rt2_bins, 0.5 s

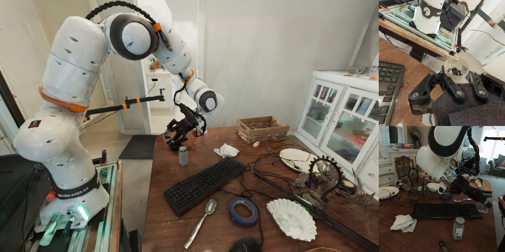R 339 174 201, -87 3 -50, -21 89 41, 49. Camera 238 -499 609, 28 85 -45, 95 -32 -1

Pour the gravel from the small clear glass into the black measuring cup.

0 144 183 116 167 126 139 228
